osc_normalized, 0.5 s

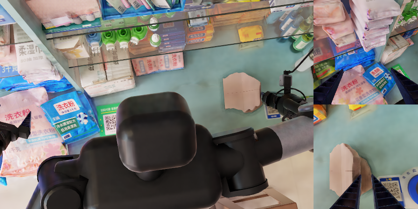R 231 -499 79, 53 17 -83, -15 -94 -29, 24. L 253 406 396, 76 -33 -56, -39 -92 2, 103. Camera -5 -16 1628, 16 -3 -99, -15 -99 0

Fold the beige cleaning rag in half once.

[-0.164, 0.009, 0.397, -0.143, -0.004, 0.082, -0.74, 0.000, 0.000, 0.000, 0.000, 0.000, 0.000, -1.00]
